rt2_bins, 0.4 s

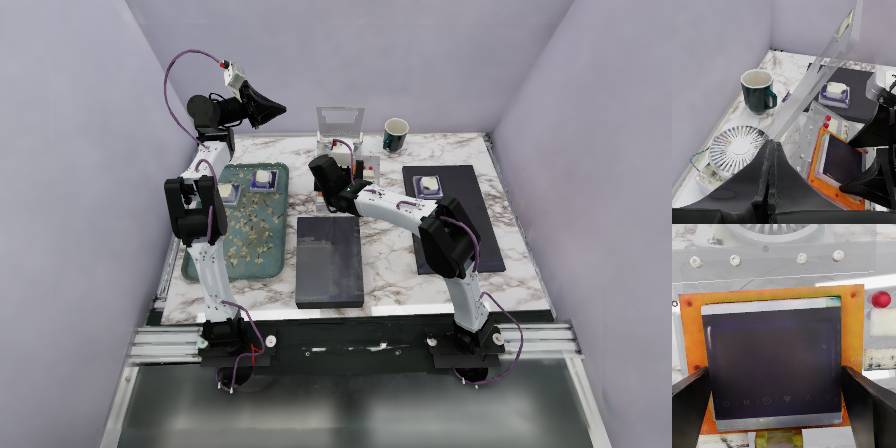R 458 28 130, 89 -7 -44, -8 -100 1, 88. L 543 184 324, 27 -95 13, -96 -27 2, 0. Camera -111 45 851, 49 -1 -87, -1 -100 0

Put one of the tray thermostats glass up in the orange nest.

0 114 126 147 127 133 130 0 142 95 130 128 128 128 255
